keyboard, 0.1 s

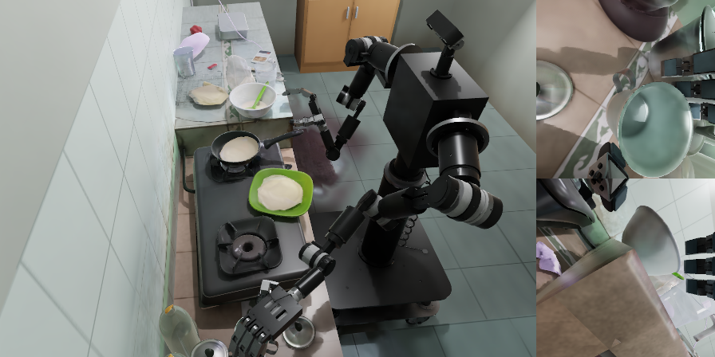R 109 1079 1521, -93 37 -8, 20 28 -94, 114, tips -112 -40 144, -161 -173 131, -136 -195 131, -109 -214 123. L -37 1162 492, -5 100 2, -16 1 -99, 70, tips -105 40 145, -144 153 124, -109 162 127, -73 167 128. Camera 1310, 0 71 71, 100 0 0

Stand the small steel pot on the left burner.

L> a2 r9 w6 e1 x2
